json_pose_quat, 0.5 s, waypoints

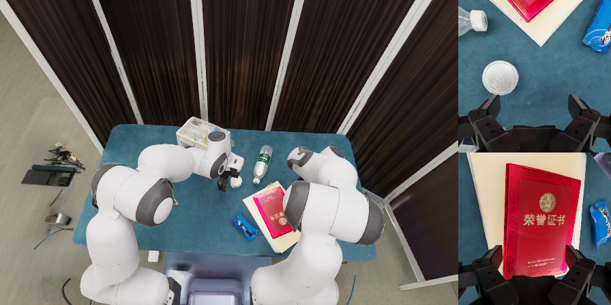R 396 -341 100, -19 36 -91, -44 80 41, 78. L 469 -51 102, -10 -15 -98, -95 31 5, 85. Camera -92 -38 1229, 54 -1 -84, 1 -100 2
{"right": {"position": [0.396, -0.341, 0.100], "rotation": [0.049, 0.244, -0.947, -0.203], "gripper": 0.078}, "left": {"position": [0.469, -0.051, 0.102], "rotation": [0.085, 0.585, -0.806, 0.029], "gripper": 0.085}}

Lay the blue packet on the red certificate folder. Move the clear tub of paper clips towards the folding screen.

{"right": {"position": [0.354, -0.275, 0.093], "rotation": [0.059, 0.299, -0.943, -0.132]}, "left": {"position": [0.524, -0.083, 0.079], "rotation": [0.049, 0.572, -0.818, 0.036]}}
